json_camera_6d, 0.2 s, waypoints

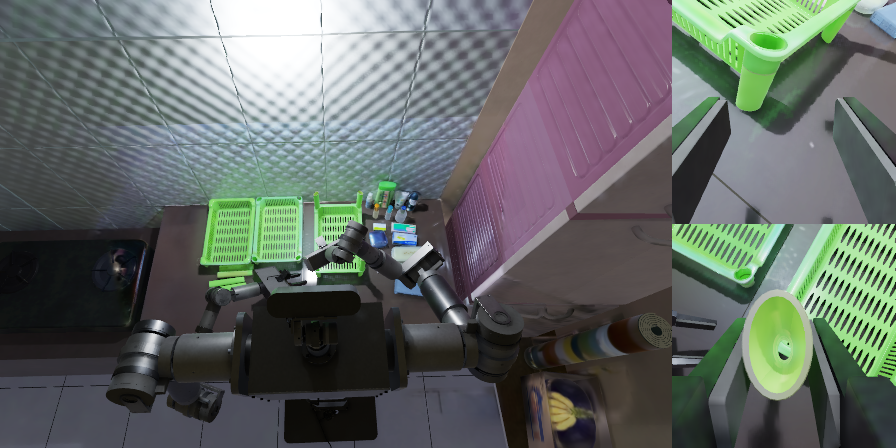R -49 95 1255, -23 4 97, 87 -44 22, 18. L -133 205 1385, 79 -11 61, 56 54 -63, 39. Camera 1419, 0 -46 -89
{"right": {"position": [-0.049, 0.095, 1.255], "rotation": [-0.441, -0.895, -0.065, 0.868, -0.444, 0.225], "gripper": 0.018}, "left": {"position": [-0.133, 0.205, 1.385], "rotation": [0.262, -0.834, -0.485, 0.560, 0.541, -0.628], "gripper": 0.039}}

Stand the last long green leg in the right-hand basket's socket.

{"right": {"position": [-0.050, 0.096, 1.258], "rotation": [-0.455, -0.888, -0.068, 0.859, -0.458, 0.230], "gripper": 0.000}, "left": {"position": [-0.133, 0.205, 1.386], "rotation": [0.262, -0.834, -0.485, 0.560, 0.541, -0.628], "gripper": 0.038}}
